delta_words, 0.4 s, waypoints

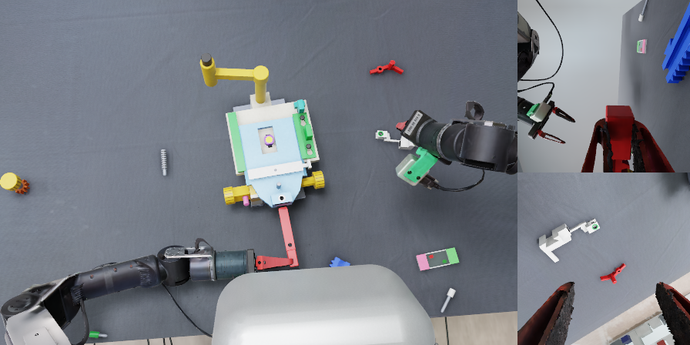R 301 818 300, -13 90 41, -84 -32 44, 55. L 59 945 69, 100 -1 4, 0 100 1, 18. Camera 1035, 0 97 26, 100 0 0

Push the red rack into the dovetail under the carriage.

R right 0 open 1 L left 2 down 1 away 4 tipaway 0 close 18
